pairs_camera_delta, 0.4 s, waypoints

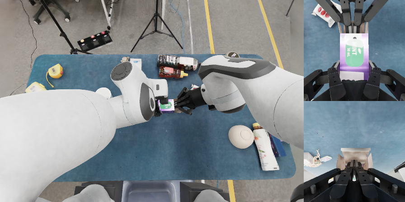R 105 19 743, -70 28 66, 3 93 -37, 1. L 33 24 741, 36 33 87, 3 93 -37, 52. Camera 831, 1 -37 -93

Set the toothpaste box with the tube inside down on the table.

R: position x=+60 y=-4 z=-9 rotation rx=+0.1 ry=+0.0 rz=-0.1 grip=+40 | L: position x=+0 y=+7 z=+19 rotation rx=-0.3 ry=-0.4 rz=-0.2 grip=-40
